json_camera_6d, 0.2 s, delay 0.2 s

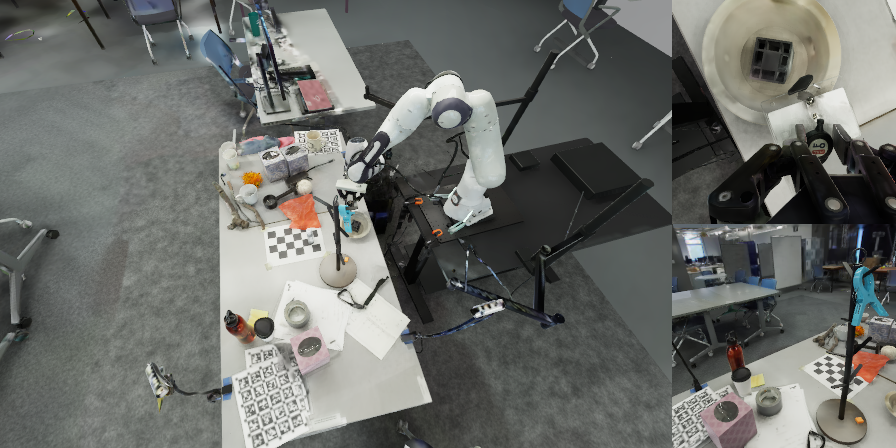R 68 -101 1529, -6 74 67, -98 -18 12, 31. Camera 1298, 0 -55 -83
{"arm": {"position": [0.068, -0.101, 1.529], "rotation": [-0.211, 0.651, -0.729, -0.976, -0.184, 0.118], "gripper": 0.031}}

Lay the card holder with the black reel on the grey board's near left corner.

{"arm": {"position": [0.044, -0.148, 1.564], "rotation": [-0.305, 0.618, -0.725, -0.948, -0.266, 0.173], "gripper": 0.000}}
